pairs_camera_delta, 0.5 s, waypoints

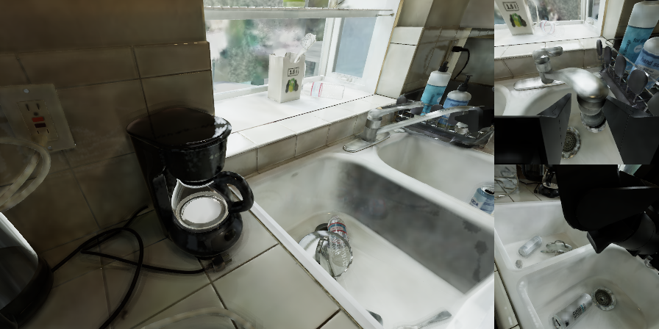R 633 -137 695, -32 -12 94, 94 -19 29, 35. Camera 411, 0 -84 -54

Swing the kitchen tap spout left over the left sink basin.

position x=-25 y=+13 z=-21 rotation rx=-0.2 ry=-1.1 rz=+0.3 grip=-1
